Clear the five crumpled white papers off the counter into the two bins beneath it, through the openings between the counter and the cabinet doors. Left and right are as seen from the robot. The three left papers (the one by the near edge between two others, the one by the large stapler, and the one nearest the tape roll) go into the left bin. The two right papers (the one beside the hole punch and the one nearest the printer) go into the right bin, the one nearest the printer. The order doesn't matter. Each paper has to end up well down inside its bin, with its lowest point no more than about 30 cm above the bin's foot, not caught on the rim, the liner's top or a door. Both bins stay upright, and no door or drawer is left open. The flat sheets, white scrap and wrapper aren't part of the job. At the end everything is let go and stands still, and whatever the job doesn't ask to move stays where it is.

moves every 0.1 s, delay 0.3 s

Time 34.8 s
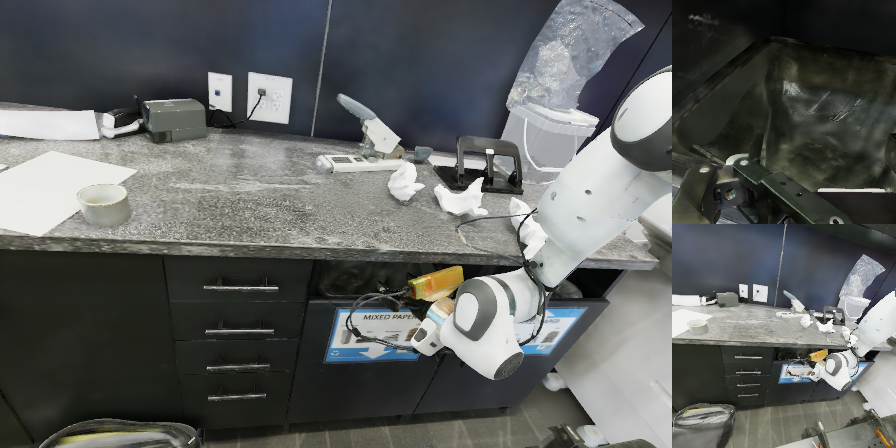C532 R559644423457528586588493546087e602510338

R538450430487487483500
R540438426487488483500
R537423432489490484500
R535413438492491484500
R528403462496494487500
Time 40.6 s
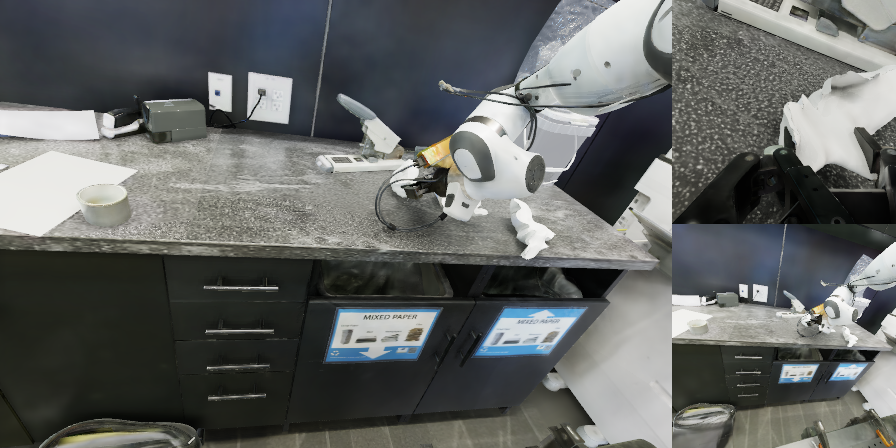C532 R565594463463553577576470557047e590490331

R501489482
R499493485
R499494487
R499492489
R499492490
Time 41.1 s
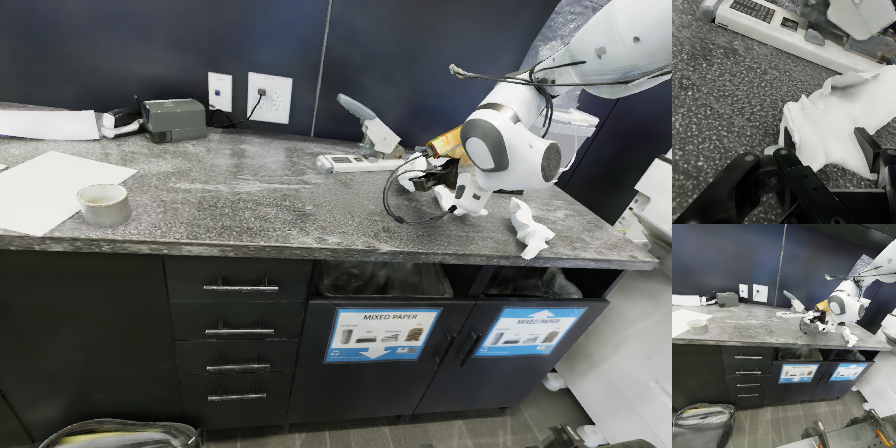C532 R568588460464553577576470557047e591483327

R499493493
R499495496
R498499498
R499501500
R499502502
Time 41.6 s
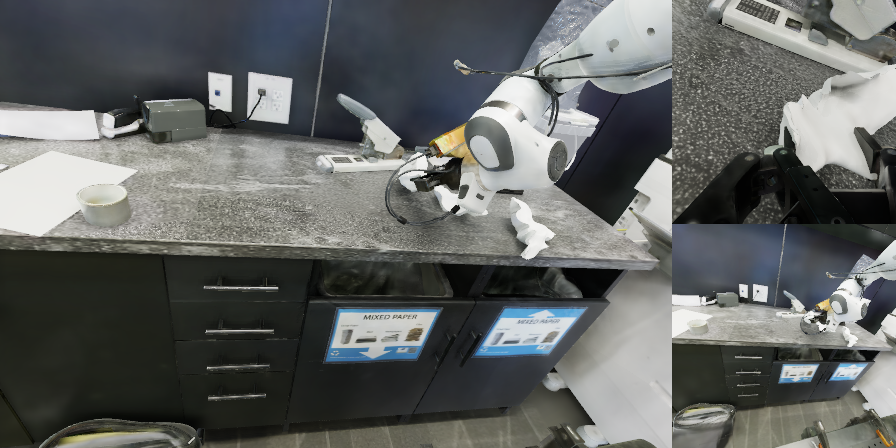C532 R568586458463553576576470558047e591481326

R500502503
R500501503
R500501503
R501501503
R501501503
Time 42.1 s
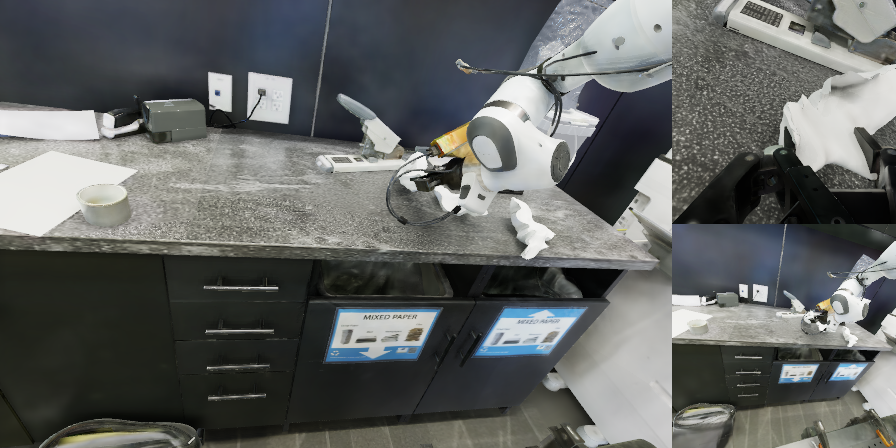C532 R567586457462552576576471558047e592480325

R501501503
R501501503
R500501503
R500502503
R500502502
R500502502
R500502502
R500502501
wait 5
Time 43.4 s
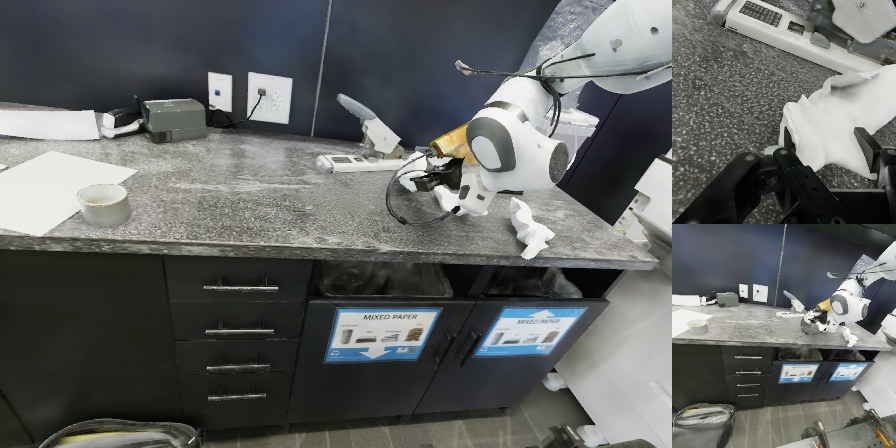C532 R567587457462552576576470558047e592481325

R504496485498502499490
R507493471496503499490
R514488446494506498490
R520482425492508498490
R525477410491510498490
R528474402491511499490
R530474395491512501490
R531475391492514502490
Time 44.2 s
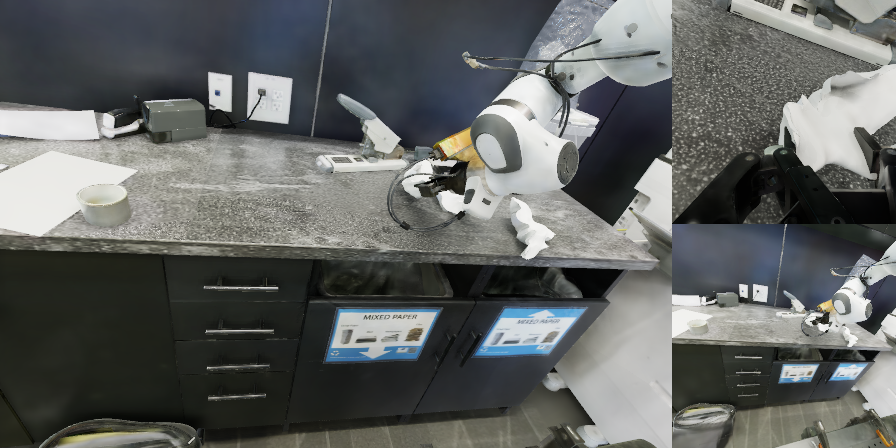C532 R570587448467557575578473556047e592475320

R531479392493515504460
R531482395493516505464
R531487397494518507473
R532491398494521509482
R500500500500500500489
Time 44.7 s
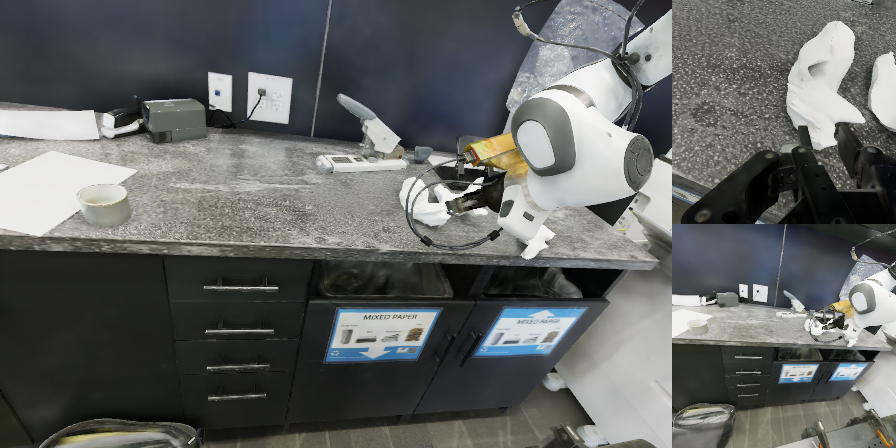C532 R579582416477565573587480545022e592459301

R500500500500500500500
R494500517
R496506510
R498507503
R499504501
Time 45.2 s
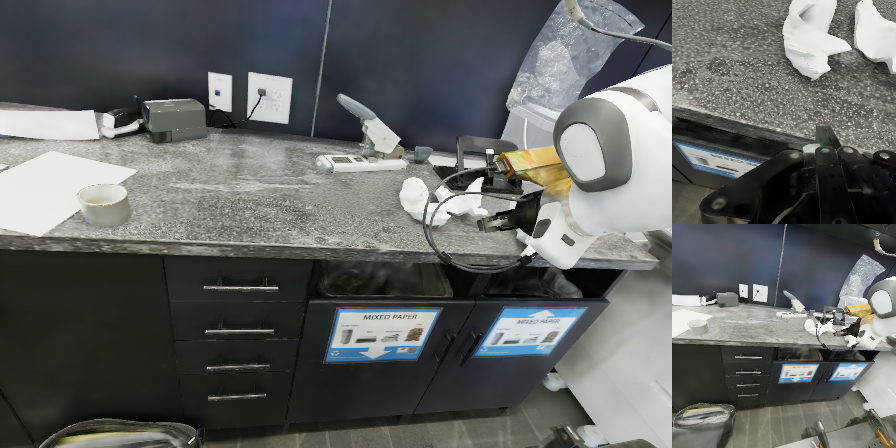C532 R585580398483567572593486535000e592452287

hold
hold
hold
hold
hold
